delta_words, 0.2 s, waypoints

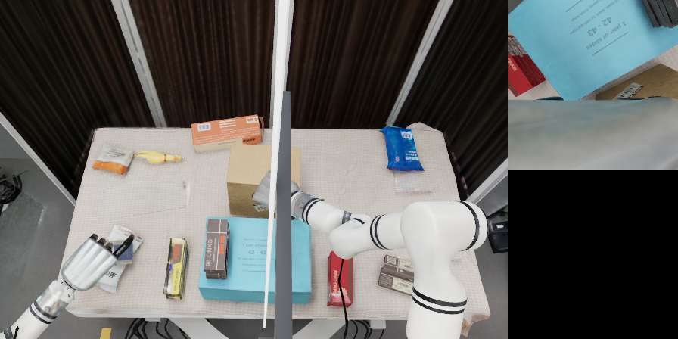R 49 973 439, 2 100 -9, -82 7 57, 67, tips -21 80 131, -34 135 145, -31 76 88, -43 78 70, -59 76 60. L -334 994 344, 35 76 55, 68 -61 41, 88, tips 2 72 139, 15 145 149, 19 75 87, 34 77 76, 49 78 63. Camera 1200, -1 87 49, 100 1 0

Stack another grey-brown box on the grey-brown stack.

R right 33 up 1 away 16 tipnear 1 cw 7 tipright 1 open 6t500500500i500500500m500500500 L right 0 open 2t500500500i500499500m500500500
